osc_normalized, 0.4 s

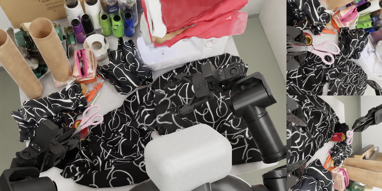R 400 -34 154, -1 88 -47, 100 1 0, 79. L 318 278 161, 52 -49 -69, -68 -74 1, 14. Camera -12 96 1305, 35 -5 -93, -13 -99 0

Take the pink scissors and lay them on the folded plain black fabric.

[0.002, 0.002, 0.000, -0.003, -0.001, -0.003, -0.69, -0.177, 0.525, -0.104, -0.015, -0.003, 0.436, 1.00]
